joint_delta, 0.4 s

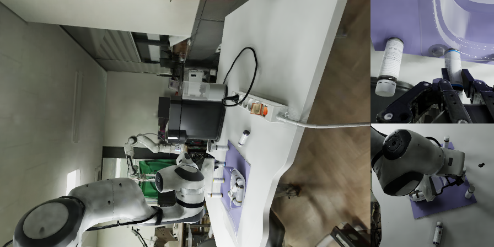R joints -15 50 14 -111 -32 196 1, 719 75 58, 58 23 -78, -37 93 0, 23. Camera 50 -497 308, 88 47 -10, -7 -9 -99

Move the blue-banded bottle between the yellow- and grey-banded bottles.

R499516505516502497502535
